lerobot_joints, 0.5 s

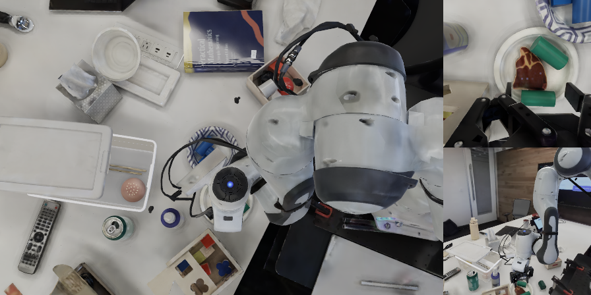R joints 15 36 1 -144 -38 180 -103, 375 162 77, 1 1 -100, -43 -90 -1, 74. Camera 355 257 1264, 7 -19 -98, -93 -38 0
{"j1.pos": 14.7, "j2.pos": 35.5, "j3.pos": 0.5, "j4.pos": -144.5, "j5.pos": -37.8, "j6.pos": 180.1, "j7.pos": -102.9, "grip.pos": 83}

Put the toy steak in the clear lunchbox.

{"j1.pos": 15.6, "j2.pos": 36.5, "j3.pos": 0.7, "j4.pos": -143.6, "j5.pos": -36.4, "j6.pos": 179.6, "j7.pos": -103.0, "grip.pos": 84}
